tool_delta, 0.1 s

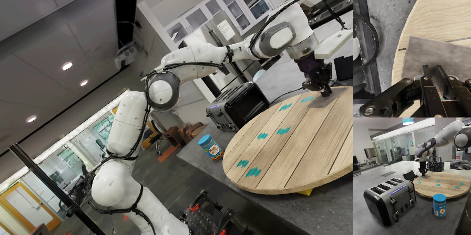R 400 362 664, -3 100 5, -95 -1 -31, 15. Camera 432, -12 15 98, 78 62 0

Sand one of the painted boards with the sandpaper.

R498491500501499502499
